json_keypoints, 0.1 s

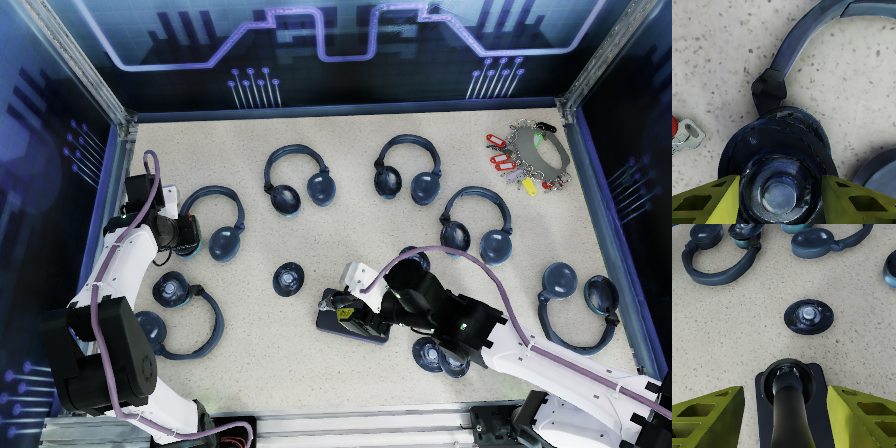R 221 23 152, 29 74 -61, 91 -41 -7, 43. L 404 381 57, 35 9 -93, 19 -98 -2, 44. Camera 38 42 917, 40 0 -92, -4 -100 -1
{"right": {"points": [186.4, -66.4, 224.4, 192.1, 35.5, 153.8, 249.8, 9.5, 149.4]}, "left": {"points": [361.6, 371.0, 169.0, 409.8, 349.9, 56.5, 397.7, 412.6, 57.7]}}

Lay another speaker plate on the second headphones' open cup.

{"right": {"points": [186.3, -66.3, 224.3, 191.5, 35.8, 153.7, 250.0, 9.5, 149.2]}, "left": {"points": [364.6, 372.8, 158.7, 412.5, 360.9, 47.6, 405.5, 400.3, 47.5]}}
